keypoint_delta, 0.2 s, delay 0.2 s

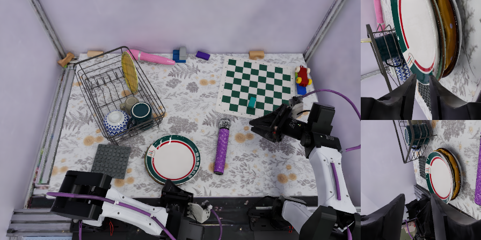R 253 759 424, -73 35 58, 35 93 -12, 36. L -23 891 261, 18 49 85, -4 87 -50, 16. Camera 979, 1 87 50, 100 -1 0

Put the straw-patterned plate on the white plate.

R500500500498496500501504499 L486463477488503499474514497
